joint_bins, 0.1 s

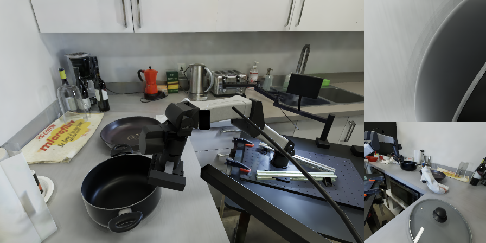R joints 48 145 148 -81 10 -62, 387 333 97, 27 4 -96, 91 33 26, 50. Camera 147 779 543, 33 -83 -45, -93 -36 0

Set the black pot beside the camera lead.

127 133 131 127 126 128 173
